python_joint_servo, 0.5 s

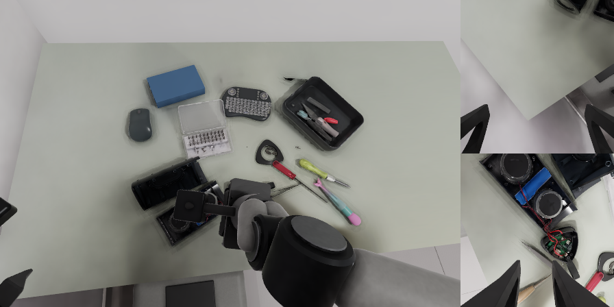R joints -43 63 -63 -138 14 66 -31, 347 -125 146, 16 16 -97, 97 -22 12, 29. L joints -126 50 -126 -118 104 34 10, 310 186 260, 33 1 -94, -62 -75 -22, 90. Camera 294 -71 607, 34 -13 -93, -10 -99 10
right.servo_j([-0.755, 1.106, -1.102, -2.413, 0.250, 1.151, -0.546])
right.gripper.move(0.029)
left.servo_j([-2.191, 0.870, -2.205, -2.067, 1.812, 0.593, 0.176])
left.gripper.move(0.090)

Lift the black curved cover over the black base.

right.servo_j([-0.460, 0.922, -0.814, -2.365, 0.629, 1.206, -0.021])
right.gripper.move(0.030)
left.gripper.move(0.089)
